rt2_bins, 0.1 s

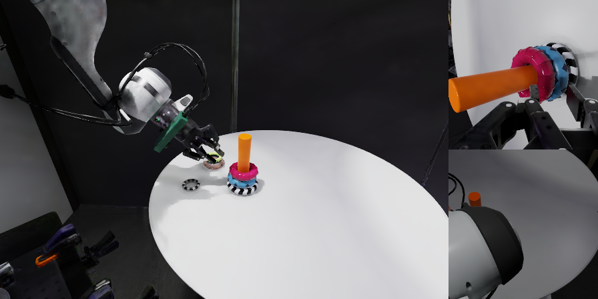R 621 -11 118, 44 -60 -67, -41 53 -74, 37. Camera 185 -493 500, 61 63 -48, 71 -70 -1

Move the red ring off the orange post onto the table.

0 129 127 126 128 128 128 149
